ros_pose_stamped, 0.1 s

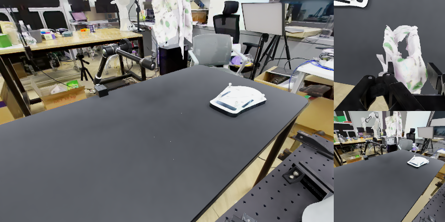R 560 -30 404, -1 -1 -100, -29 96 -1, 53. Camera 86 308 384, 69 -46 -55, -56 -83 -1
pose: {position: {x: 0.5604, y: -0.0299, z: 0.4039}, orientation: {x: 0.147, y: -0.989, z: 0.004, w: 0.004}}
gripper: {position: 0.0534}

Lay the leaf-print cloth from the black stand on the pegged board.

pose: {position: {x: 0.5424, y: -0.0816, z: 0.3892}, orientation: {x: 0.147, y: -0.989, z: 0.004, w: 0.002}}
gripper: {position: 0.0141}
